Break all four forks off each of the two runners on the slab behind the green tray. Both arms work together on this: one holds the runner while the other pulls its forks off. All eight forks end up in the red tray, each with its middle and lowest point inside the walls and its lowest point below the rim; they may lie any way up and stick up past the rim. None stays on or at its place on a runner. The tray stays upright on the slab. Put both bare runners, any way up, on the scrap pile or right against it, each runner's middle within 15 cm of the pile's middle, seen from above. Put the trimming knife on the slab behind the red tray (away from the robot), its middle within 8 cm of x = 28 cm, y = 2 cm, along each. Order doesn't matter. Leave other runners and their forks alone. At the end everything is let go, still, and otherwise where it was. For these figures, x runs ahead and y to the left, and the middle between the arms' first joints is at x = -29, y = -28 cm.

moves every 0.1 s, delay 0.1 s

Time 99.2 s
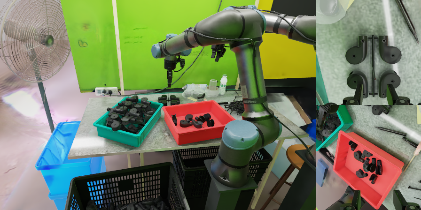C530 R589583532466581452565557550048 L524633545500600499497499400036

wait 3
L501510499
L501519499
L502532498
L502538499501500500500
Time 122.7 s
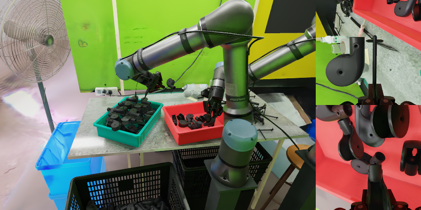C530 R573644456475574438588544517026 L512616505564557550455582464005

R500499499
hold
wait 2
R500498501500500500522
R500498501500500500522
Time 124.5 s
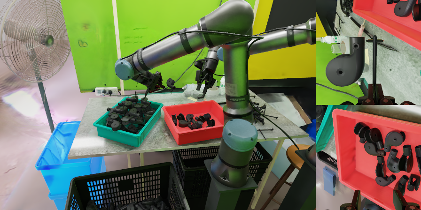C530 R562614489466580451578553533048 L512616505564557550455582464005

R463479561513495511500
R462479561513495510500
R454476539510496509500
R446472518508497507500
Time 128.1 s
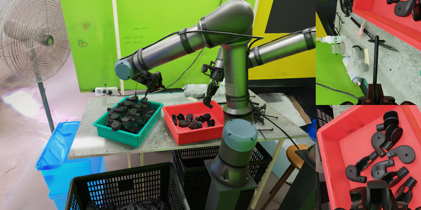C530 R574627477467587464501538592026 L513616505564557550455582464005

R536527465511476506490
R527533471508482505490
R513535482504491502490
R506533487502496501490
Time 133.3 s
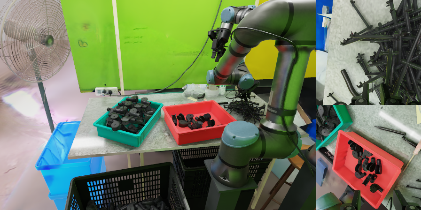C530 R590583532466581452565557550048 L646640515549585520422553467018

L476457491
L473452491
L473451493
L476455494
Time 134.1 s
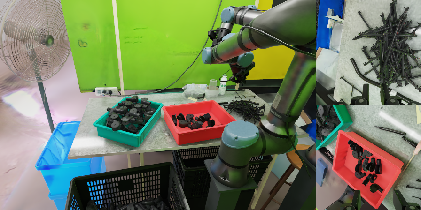C530 R590583532466581452565557550048 L631612510549585520422553467018

hold
hold
hold
hold
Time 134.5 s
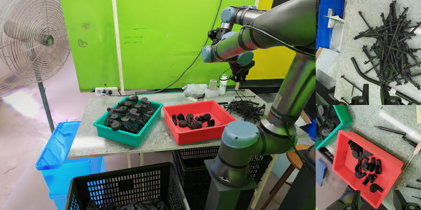C530 R590583532466581452565557550048 L630611510549585520422553467018

hold
hold
hold
hold
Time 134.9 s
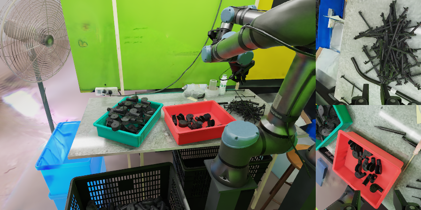C530 R590583532466581452565557550048 L630611510549585520422553467018

hold
hold
hold
hold
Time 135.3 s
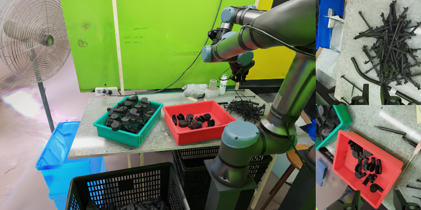C530 R590583532466581452565557550048 L630611510549585520422553467018

done
